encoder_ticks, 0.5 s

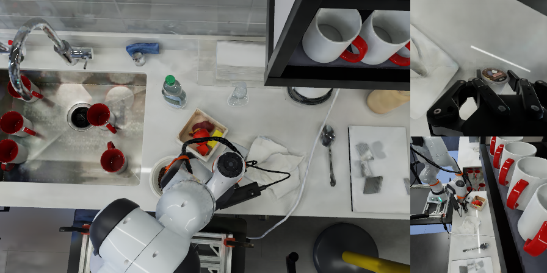R joints -11 2 -25 -165 1 166 -62, 276 -209 25, -2 0 -100, -40 92 1, 49. Camera 158 -155 1413, 18 2 -98, 8 -100 0
1918,2074,1765,173,2063,3936,1345,49

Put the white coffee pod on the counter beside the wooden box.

1917,2076,1770,164,2087,3962,1320,62
